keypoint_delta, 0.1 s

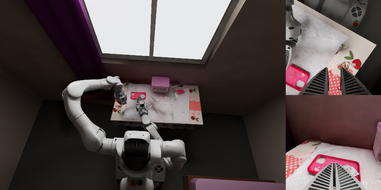R -51 1341 664, -21 39 90, 97 0 23, 2. L -194 1274 580, 0 100 0, -90 0 -43, 29. Camera 1389, -1 89 46, 100 1 0

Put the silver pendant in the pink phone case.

R488503522506499503498499500 L500500500496500498504500502
